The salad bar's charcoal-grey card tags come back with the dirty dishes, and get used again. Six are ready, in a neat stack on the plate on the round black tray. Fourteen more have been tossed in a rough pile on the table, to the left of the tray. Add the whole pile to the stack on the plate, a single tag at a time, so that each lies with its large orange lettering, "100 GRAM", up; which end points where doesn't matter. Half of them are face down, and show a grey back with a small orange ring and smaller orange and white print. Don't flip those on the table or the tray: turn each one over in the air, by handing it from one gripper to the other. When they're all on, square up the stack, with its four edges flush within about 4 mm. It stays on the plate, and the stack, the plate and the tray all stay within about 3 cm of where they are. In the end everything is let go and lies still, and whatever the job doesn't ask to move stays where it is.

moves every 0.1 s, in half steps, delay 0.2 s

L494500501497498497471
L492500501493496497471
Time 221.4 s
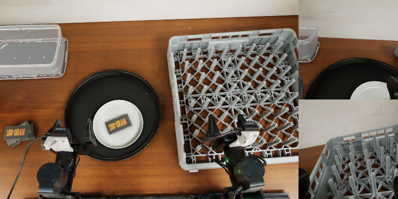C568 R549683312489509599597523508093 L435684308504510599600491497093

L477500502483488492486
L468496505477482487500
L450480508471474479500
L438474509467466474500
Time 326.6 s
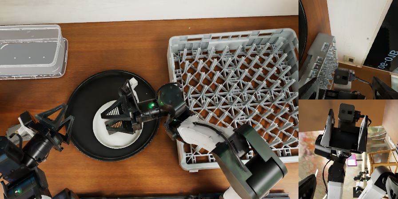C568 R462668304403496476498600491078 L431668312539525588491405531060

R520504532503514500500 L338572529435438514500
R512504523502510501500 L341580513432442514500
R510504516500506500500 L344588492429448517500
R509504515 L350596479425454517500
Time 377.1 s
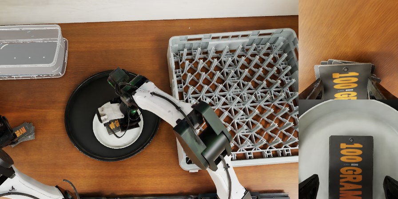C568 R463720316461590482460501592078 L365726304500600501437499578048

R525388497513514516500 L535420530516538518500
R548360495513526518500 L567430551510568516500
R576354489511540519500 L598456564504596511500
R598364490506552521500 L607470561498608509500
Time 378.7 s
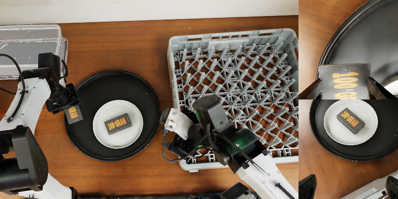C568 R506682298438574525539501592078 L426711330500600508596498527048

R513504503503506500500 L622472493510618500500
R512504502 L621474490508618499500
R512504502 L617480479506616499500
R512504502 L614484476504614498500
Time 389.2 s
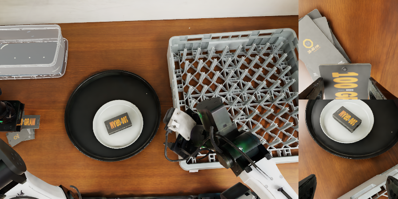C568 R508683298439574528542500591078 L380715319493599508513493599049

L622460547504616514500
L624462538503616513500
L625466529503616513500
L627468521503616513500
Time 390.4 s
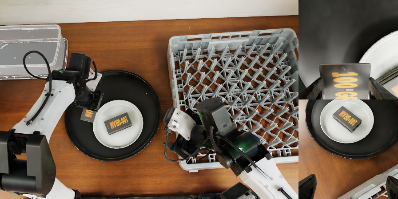C568 R508683298439574528542500591078 L445711330501599513592504461049

L595490456501598508500
L581492457501588508500
L557508461497570507500
L539522465491554508500
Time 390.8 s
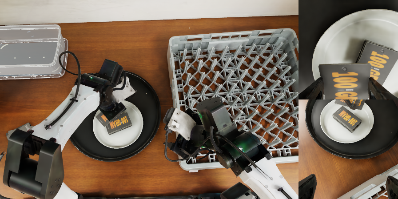C568 R508683298439574528542500591078 L463711324504599511558507419049

L515534471487532507500
L502540476484518507500
L497530482487508507500
L497522485489506504500
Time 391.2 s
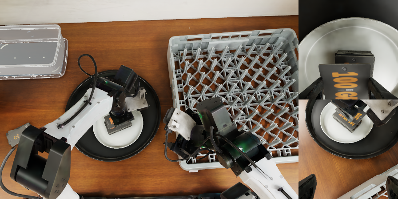C568 R508683298439574528542500591078 L468716320502600505539504408049

L500512487493504502500
L500506490496504502500
L500502490
L500502490
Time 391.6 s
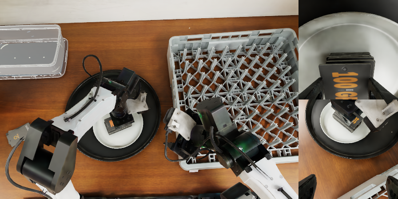C568 R508683298439574528542500591078 L467720319500600501538501408049

L500500490
L500500490
L500500490
L502498491
L499498494
L500496497
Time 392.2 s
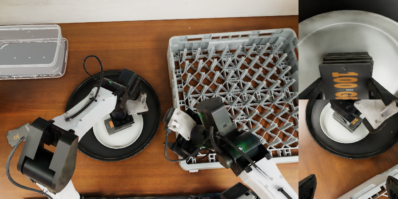C568 R508683298439574528542500591078 L467720319500600500537500407049

hold
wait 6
L500496500500498500512
L498496499500498500512
L499486502504500498507
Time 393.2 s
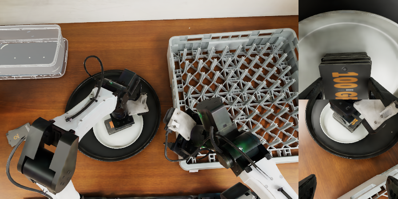C568 R508683298439574528542500591078 L467720318499600500537500407054

L500478503507500495500
L495452506515494491500
L490434510522488489500
L461438525520456488500
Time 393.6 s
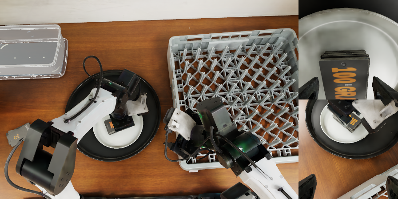C568 R508683298439574528542500591078 L467718318501600502537502407060

L430454539513424487500
L401478543506396487500
L395488541501384486500
L393488537503378484500
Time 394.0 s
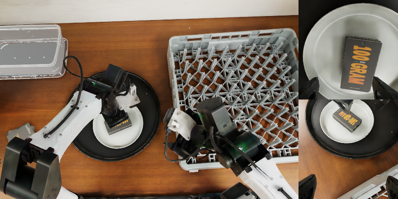C568 R508683298439574528542500591078 L458709323503599512561508421060

L390488537505376484500
L387488532505374484500
L385488531508372483500
L383490527508372483500
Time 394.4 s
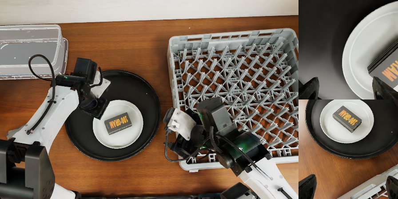C568 R508683298439574528542500591078 L439709327500599513596503472060

L383490524511372483500
L381492517511372483500
L379494513510372485500
L378498504510372485500
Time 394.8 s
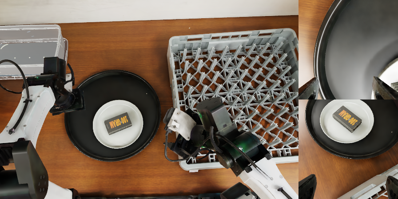C568 R508683298439574528542500591078 L420709327497599514594498535060

L375500502511372486500
L374504493511372486500
L374506488511372486500
L372508477511372486500
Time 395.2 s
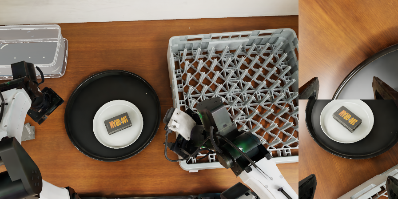C568 R508683298439574528542500591078 L401710324494599513553492584060

L370510470510370488500
L375514461509376489500
L380516454509382489500
L395520451506398492500
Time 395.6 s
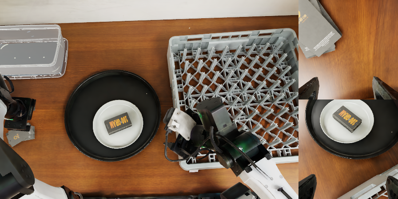C568 R508683298439574528542500591078 L382712315492599511491489599060

L407522456505412494500
L433532469501440493500
L450542475496460492500
L470544489493476492500
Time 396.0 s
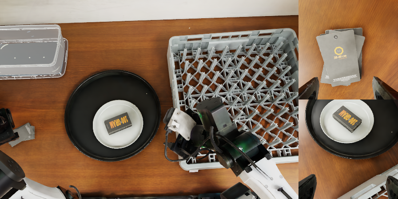C568 R508683298439574528542500591078 L369717305493600506448491585060

L480542496493484492500
L487532507497494495500
L490526512497500497500
L489516514
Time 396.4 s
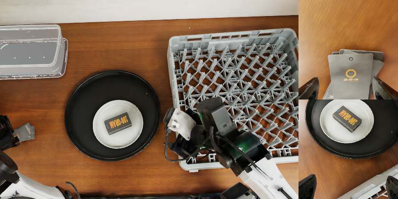C568 R508683298439574528542500591078 L369724303499600500442499581060

L484512513
L483508512502498501500
L483508512
L484508513
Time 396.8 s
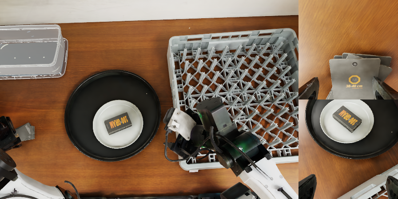C568 R508683298439574528542500591078 L369726302501600499442501581060

L484506513
L483506512
L483506512
L488506508
L493502505
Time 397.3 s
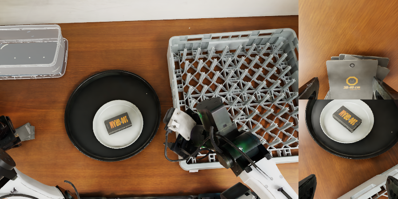C568 R508683298439574528542500591078 L368726303501600500442501581060

L496502502
L496502502
hold
hold
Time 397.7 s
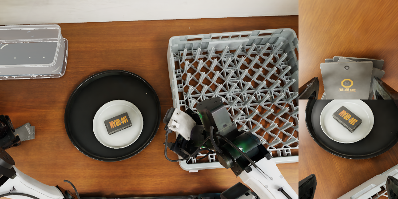C568 R508683298439574528542500591078 L367726304500600500442500581060

hold
hold
hold
L501500498500500500486
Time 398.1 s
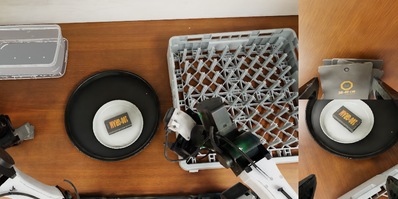C568 R508683298439574528542500591078 L367726304500600500442500581060

L501500498500500500486
L504500495498500499493
L504502495
L504502495
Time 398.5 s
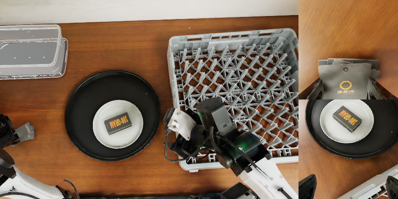C568 R508683298439574528542500591078 L367726305499600501442499581048

L504500495
L503500497
L501500498
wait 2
R496500505497502503500 L501490498502500501500
R492498507497504507500 L500482500503500505500
R479492516493508515500 L500452500510500510500
R468490523485512521500 L500424500515500517500
R455488530475518531500 L513392513530502524500
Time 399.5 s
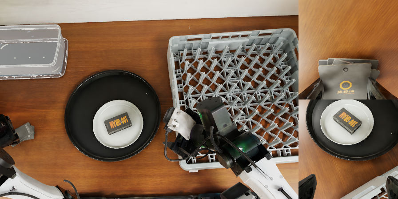C568 R506681299437572529543501590078 L367726305499600501442499581048

R445480536470520540500 L527378524543504527500
R439472538461522548500 L548386536553506520500
R435472535456520552500 L565398550558512514500
R436472531447516553500 L583414554560516505500
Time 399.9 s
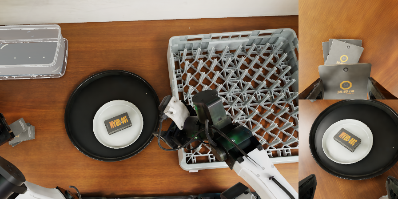C568 R497678306426560529548517586078 L369709307485597519444476580048

R440472526443514552500 L591420553560520502500
R444472522439508551500 L599422546561524498500
R445470520439506551500 L603422542559528497500
R450474514435500545500 L608426535558532495500
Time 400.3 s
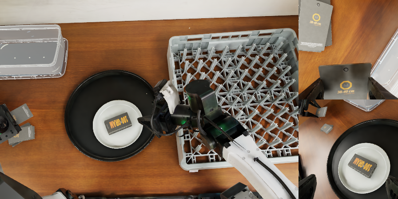C568 R487672313413543524544548576078 L380696315483585549453449572048

R452480508432494543500 L613428532556534494500
R458484502431488537500 L617432520555538493500
R461486497431484534500 L619434511553540492500
R465488490431480529500 L622438501553542492500
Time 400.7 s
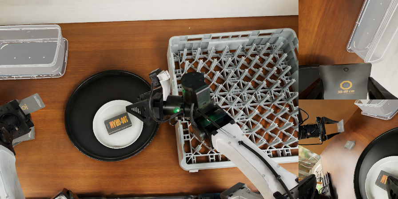C568 R478668316404524513527575561078 L395685320492566575464428560048

R467492486431476524500 L626442494550546492500
R471498479431472519500 L628448482548548492500
R473502476432470514500 L627452474545550492500
R475508467434468508500 L627460464543554494500
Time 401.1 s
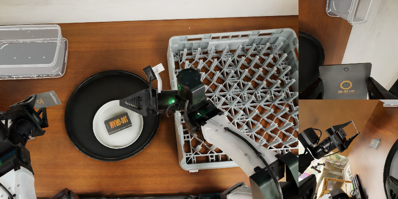C568 R473665315400509498507592539078 L412676321509543590474414544048

R473516460433464503500 L625466457541556494500
R473522450436462497500 L624474446538558497500
R472528446436460490500 L621478439537558499500
R462524439448468489500 L617488432534558502500
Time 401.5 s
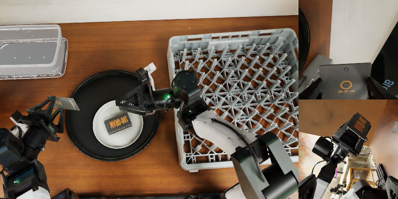C568 R469665310402499480496599514078 L430669315532520593484405526048

R452516435458476489500 L610496427532558502500
R452506445475486493500 L591502432526550503500
R456506459484496495500 L575506439520544504500
R465506474493502497500 L553506453514534501500
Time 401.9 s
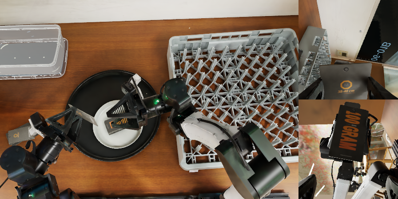C568 R463667299407497464499600493078 L446667306555505583491401512048

R470506486494508498500 L540506463512526502500
R478504495497510500500 L529504474507518501500
R483502499498510499500 L521504481506512502500
R489502501498508499500 L514502486506508502500
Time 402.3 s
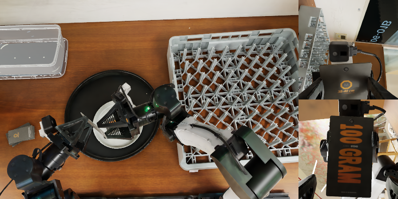C568 R458667294408497462501599490078 L452668302565501576492401508048

R492502501500506500500 L510502488505506504500
R493498502502506501500 L509502489505506504500
R494498501502506501500 L509500489505506504500
R494498501502506501500 L506502492505504504500
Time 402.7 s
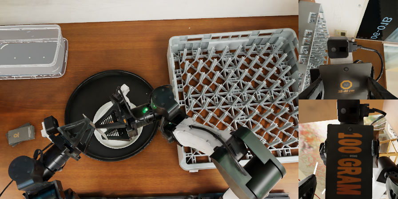C568 R458668294407497463502599488078 L452668301567500574492401507048

R496498502502506501500 L504502495
hold
hold
hold
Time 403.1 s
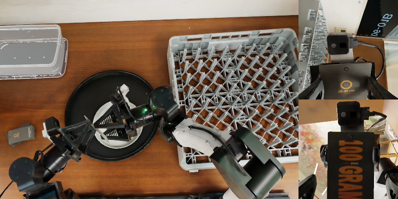C568 R457668295407497464502599488078 L453668300568500573493400506048

hold
R503502497
R503504497
R501504498
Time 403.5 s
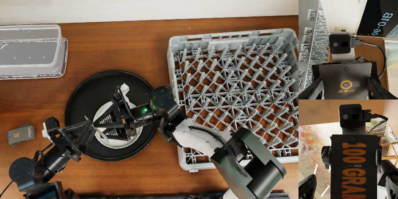C568 R457667295406497466501599489078 L453668300568500573494400506048

hold
hold
hold
R498502499500500500466
R498502499500500500466
